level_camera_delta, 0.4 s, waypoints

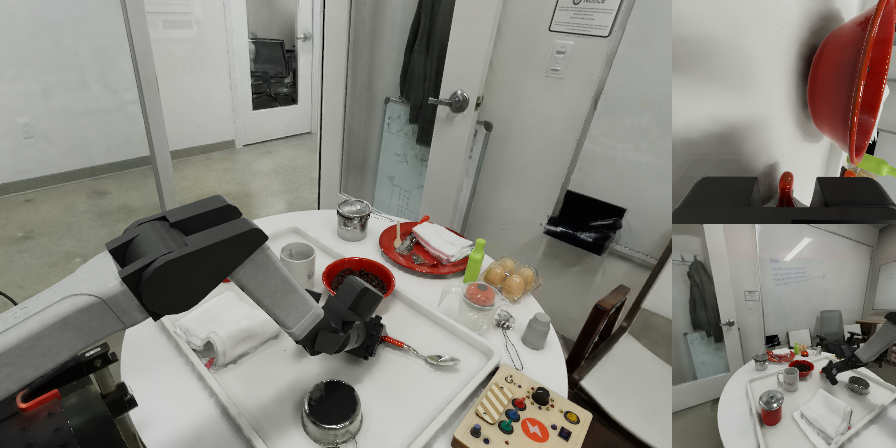R 118 570 559, 33 62 71, 29 -78 55, 9. Camera 590, 2 49 87, 100 -4 0

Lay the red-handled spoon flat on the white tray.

R501496507501498497491
